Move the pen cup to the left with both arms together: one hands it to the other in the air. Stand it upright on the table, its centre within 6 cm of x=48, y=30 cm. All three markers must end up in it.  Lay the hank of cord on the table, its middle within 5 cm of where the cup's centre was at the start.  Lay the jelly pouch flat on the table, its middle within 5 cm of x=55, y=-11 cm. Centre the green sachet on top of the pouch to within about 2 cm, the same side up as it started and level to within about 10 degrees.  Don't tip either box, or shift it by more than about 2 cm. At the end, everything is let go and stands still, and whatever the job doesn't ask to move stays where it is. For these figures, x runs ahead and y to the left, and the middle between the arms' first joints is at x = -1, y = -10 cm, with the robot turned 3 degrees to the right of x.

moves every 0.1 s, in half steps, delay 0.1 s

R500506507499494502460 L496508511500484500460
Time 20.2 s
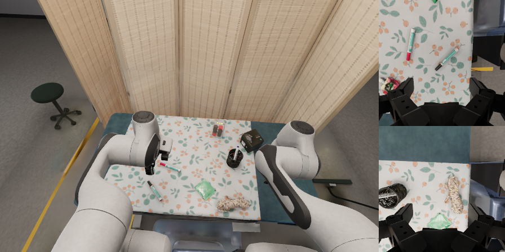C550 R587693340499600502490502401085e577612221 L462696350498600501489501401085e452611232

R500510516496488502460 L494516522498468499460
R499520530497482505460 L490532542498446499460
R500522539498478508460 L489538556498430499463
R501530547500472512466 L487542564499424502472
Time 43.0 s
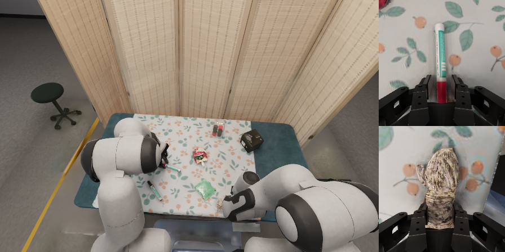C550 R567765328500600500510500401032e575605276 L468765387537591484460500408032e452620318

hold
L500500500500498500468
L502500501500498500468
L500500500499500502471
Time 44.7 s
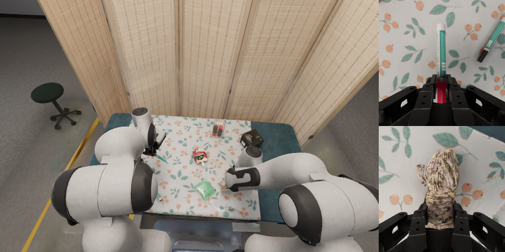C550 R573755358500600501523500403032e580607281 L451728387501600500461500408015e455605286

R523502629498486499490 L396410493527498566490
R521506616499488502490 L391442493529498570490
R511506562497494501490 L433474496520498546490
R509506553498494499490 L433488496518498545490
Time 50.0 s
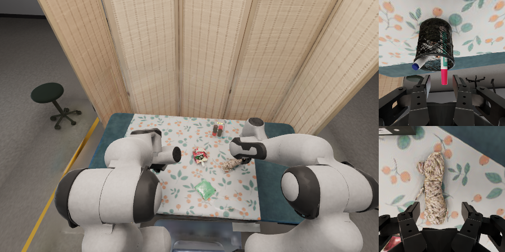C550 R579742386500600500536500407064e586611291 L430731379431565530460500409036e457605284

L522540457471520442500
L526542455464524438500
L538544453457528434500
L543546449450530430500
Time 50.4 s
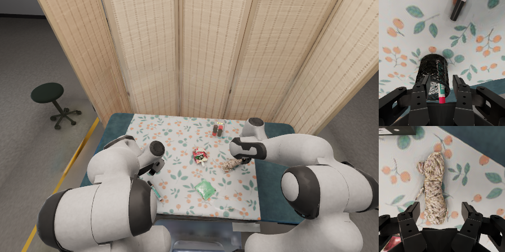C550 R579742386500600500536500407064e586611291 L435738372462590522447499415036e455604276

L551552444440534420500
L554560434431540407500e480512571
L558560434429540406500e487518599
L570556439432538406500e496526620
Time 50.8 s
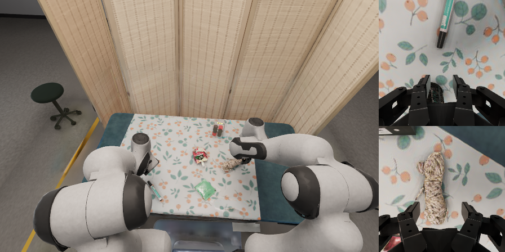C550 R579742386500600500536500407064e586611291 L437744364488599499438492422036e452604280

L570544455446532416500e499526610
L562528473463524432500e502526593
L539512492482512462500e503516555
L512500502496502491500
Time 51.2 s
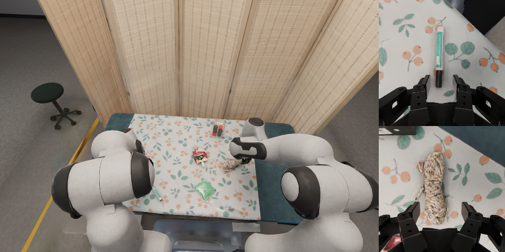C550 R579742386500600500536500407064e586611291 L446752356524592469424499435036e452607294

L503494499
L503496495
hold
hold
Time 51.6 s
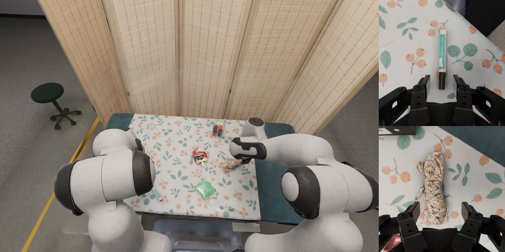C550 R579742386500600500536500407064e586611291 L447751357526591469424500435036e452608296

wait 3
L505520496
L508540491
L512554486
L515552486
L512534491
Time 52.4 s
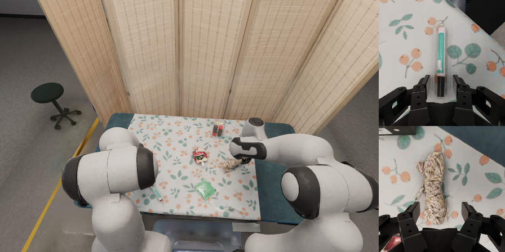C550 R579742386500600500536500407064e586611291 L448759354525591468423499436036e453610301

L508524493
L504514498
L504510498
L503508499
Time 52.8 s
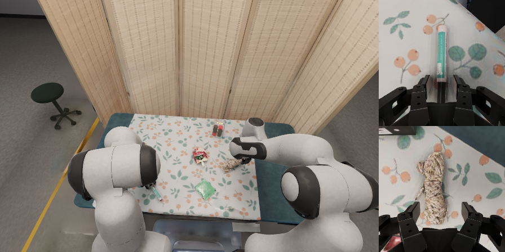C550 R579742386500600500536500407064e586611291 L450764353526591468424499436036e454612304

L503506499
L503504499
hold
hold
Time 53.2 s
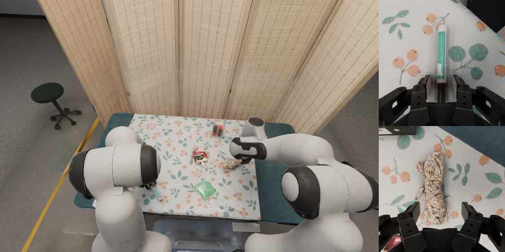C550 R579742386500600500536500407064e586611291 L450765352526591468423499436036e454612305

hold
L502502501501500498464
L502502501501500498464
L500502500500500500467
L500500500500500500476
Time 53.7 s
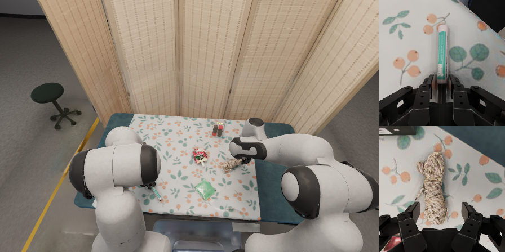C550 R579742386500600500536500407064e586611291 L450765352526591469424500436020e454612305

L500500500500500500484
L500500500500500500484
L500476500500500500484
L500452500
L487408511509488508490
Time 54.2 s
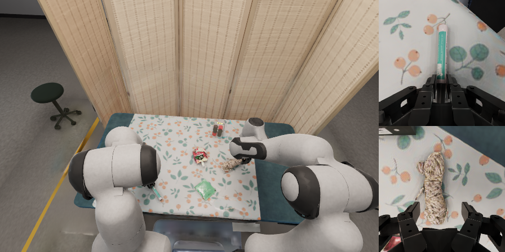C550 R579742386500600500536500407064e586611291 L450763353526591469424500436016e454611301

L474386522518476517490
L461378533527466529490
L455384539528458536490
L447390548528454544490
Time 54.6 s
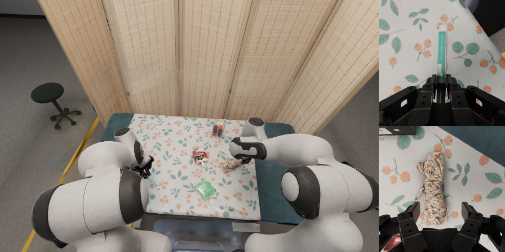C550 R579742386500600500536500407064e586611291 L444740360516598488439501421016e451604277

L445392547524452546490
L443408551520450553490
L463452532510468535490
L459460536508466539490
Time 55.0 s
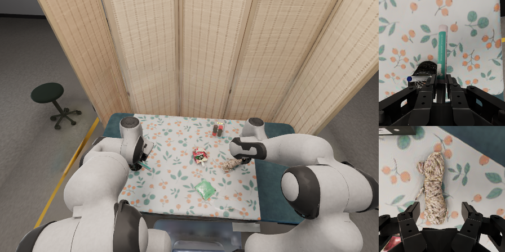C550 R579742386500600500536500407064e586611291 L434719370485599506468500405016e453604261

L467472525506472526490
L454462540504466541490
L473484524501472526490
L454480545502464545490
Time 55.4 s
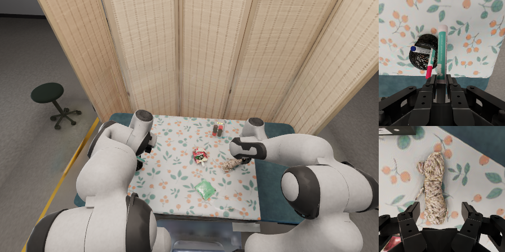C550 R579742386500600500536500407064e586611291 L427713376461592503491500400016e456604268

L444480549497450554490
L434478563492442567490
L456496560488454549490
L458498541489466535490
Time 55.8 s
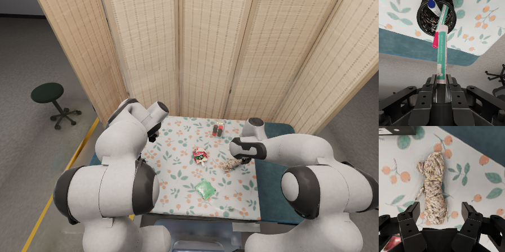C550 R579742386500600500536500407064e586611291 L417710385432571482525499403016e455606290

L473486519494480519490
L487486511496488511490
L496496502499496506490
L496498500
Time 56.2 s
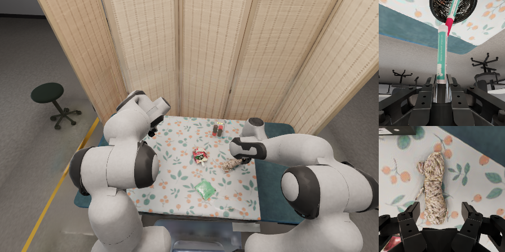C550 R579742386500600500536500407064e586611291 L412710390427561469539499408016e453612305

L497496501
L498496499
L498496499
hold
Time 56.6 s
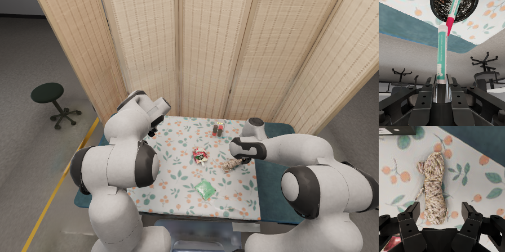C550 R579742386500600500536500407064e586611291 L412709390426560469539500408016e453613306

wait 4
L502524504
L506548506
L513582510
L516592509
L517584510
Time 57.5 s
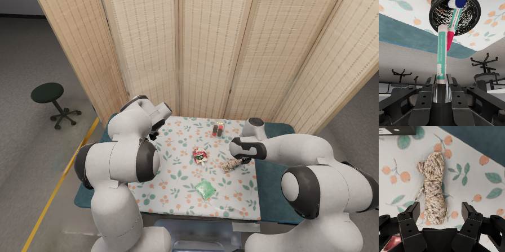C550 R579742386500600500536500407064e586611291 L414721390426560469539499408016e453616311

L515574511
L510554510
L507540508
L505522507
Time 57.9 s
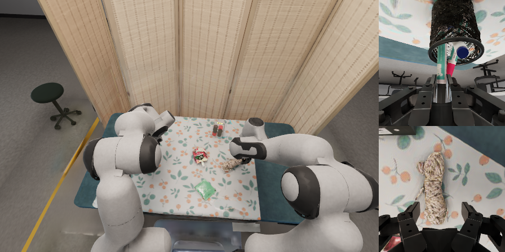C550 R579742386500600500536500407064e586611291 L416735392426560469539500408016e453621319

L504514505
L502512504
L501510503
L501506503
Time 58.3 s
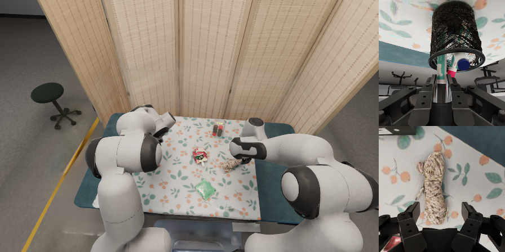C550 R579742386500600500536500407064e586611291 L417738392426560469539500408016e453622321

L501504503
hold
hold
hold
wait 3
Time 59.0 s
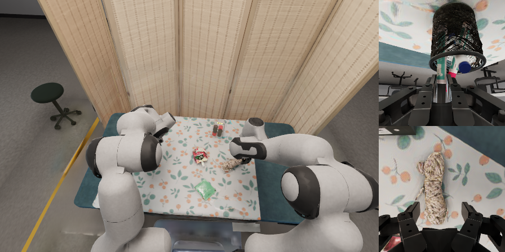C550 R579742386500600500536500407064e586611291 L417738392426560469539500408016e453623321

hold
hold
R494500490500498500500 L500500500500500500540
R487502479499496502500 L500498500500500500540
R475504458500494500500 L500498500500500500540
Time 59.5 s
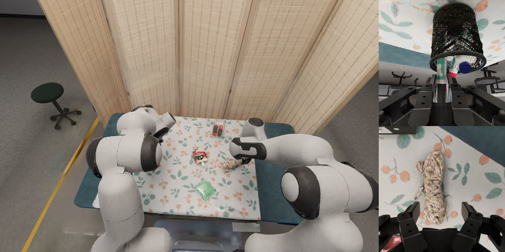C550 R579742385500600500537500407064e586611290 L417738392426560469539500408021e453623321

R473504447502492501500 L500500500500500500535
R465506432502490501500 L515482506500500500526
R460506424502490501500 L530466512500500500517
R457506422501490498500 L557450514500498496509
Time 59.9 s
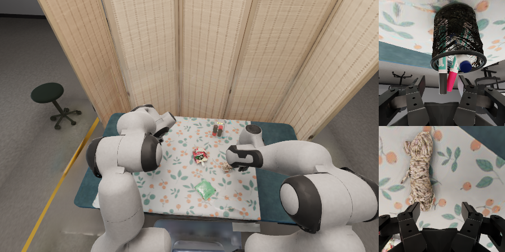C550 R572743373500600499543500410064e581608283 L419736393426560469539500408055e453623321

R455506421502488501500 L571448508501496491500
R457506422502488501500 L584480490505492482500
R460508422502490501500 L589508473509490475500
R458508421500490500500 L605532457514488467500
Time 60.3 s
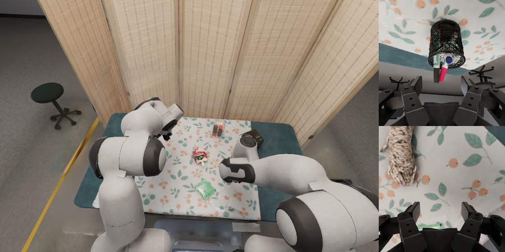C550 R563745357500600499550499414064e574605271 L434729394433567469542500409060e457619317

R457506422502490501500 L615534453519486463500
R458506425502488501500 L622530452522486462500
R459506423502488501500 L620532451522486462500
R459506426502490501500 L622536452522486462500
